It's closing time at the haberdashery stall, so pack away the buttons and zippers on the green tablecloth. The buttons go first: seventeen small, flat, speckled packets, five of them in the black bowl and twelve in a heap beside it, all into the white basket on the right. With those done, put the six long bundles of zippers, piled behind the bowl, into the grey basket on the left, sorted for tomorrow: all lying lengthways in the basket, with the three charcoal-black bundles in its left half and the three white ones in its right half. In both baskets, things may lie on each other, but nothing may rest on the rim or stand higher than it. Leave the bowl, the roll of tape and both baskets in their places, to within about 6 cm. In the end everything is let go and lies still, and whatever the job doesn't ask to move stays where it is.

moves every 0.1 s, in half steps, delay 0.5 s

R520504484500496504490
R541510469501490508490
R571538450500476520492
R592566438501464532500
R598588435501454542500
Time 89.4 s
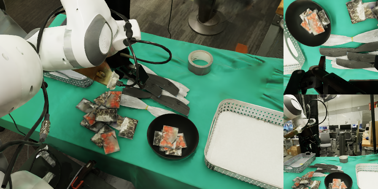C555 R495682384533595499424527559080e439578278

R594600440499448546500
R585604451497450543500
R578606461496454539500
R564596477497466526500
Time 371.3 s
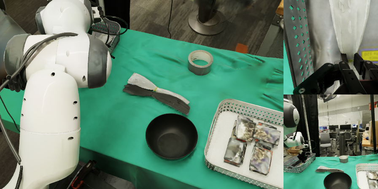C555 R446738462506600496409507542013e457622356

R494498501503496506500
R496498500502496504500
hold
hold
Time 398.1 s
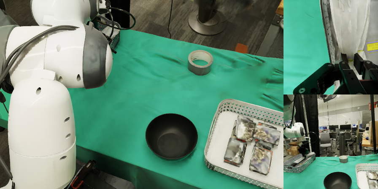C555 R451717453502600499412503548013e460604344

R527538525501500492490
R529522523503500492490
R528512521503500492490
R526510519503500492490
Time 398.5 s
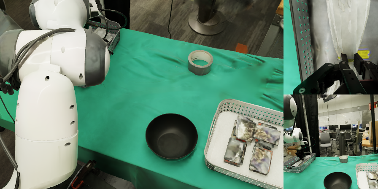C555 R443729459502600497408503539013e457614352

R526508517503500492523
R526508517503500492523
R526508517503500494523
R526508517503500494515
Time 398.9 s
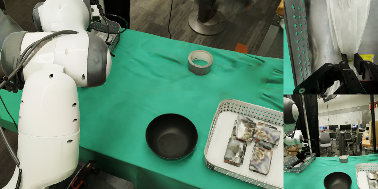C555 R443734459502600496408503539013e458618354

R526508515501500494507
R524508514501502494500
R515508512
R509508509
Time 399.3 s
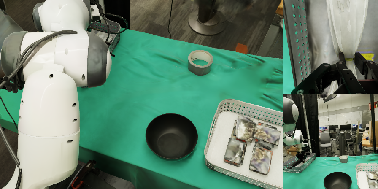C555 R443734460502600497408503539025e458618354

R503506506
R500504502
hold
hold
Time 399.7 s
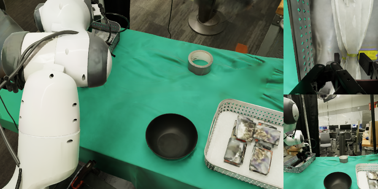C555 R446734461504600498408505538036e458618354

R498496498
R498496496
R498498496
R498498496
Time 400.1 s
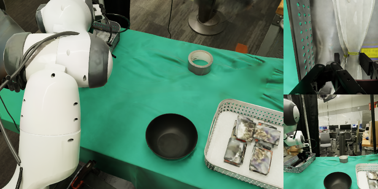C555 R447735462505600498408506539036e458620355

R498498496
R498498496
R498498496
R498498498
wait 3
R498466500
R496434500
R495394488500500500524
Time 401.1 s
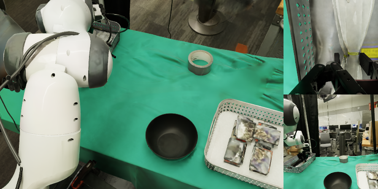C555 R447735462505600498408506540036e458620355

R493368477500500500524
R494364460500500502522
R494372446500500504514
R495394438498500504506
R495414436497500506500
R496450446497500506500
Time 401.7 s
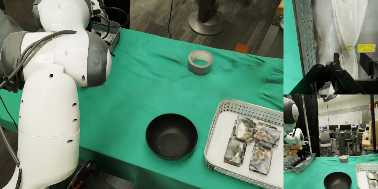C555 R446727463506600498408507539042e457617353

R496478458499500506500
R497498468499500506500
R495506476499500508500
R494506481499500508500
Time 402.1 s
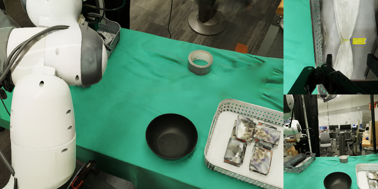C555 R446709460508600499408508539060e457608347

R494504485499500508500
R497500488501500506500
R497498494
hold
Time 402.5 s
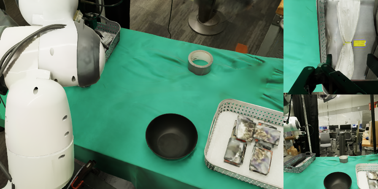C555 R446702456509600498408509539060e457602343

hold
hold
hold
R500502504
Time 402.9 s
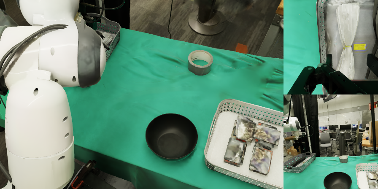C555 R446703454506600497409507540060e457602342

hold
hold
hold
hold
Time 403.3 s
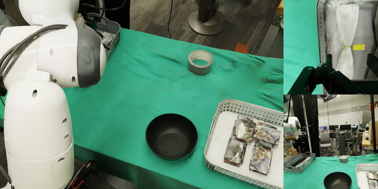C555 R445702453505600497408506540060e457601341

hold
hold
hold
hold
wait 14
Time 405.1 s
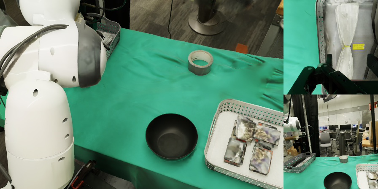C555 R445702454505600498408506540060e457601341

done
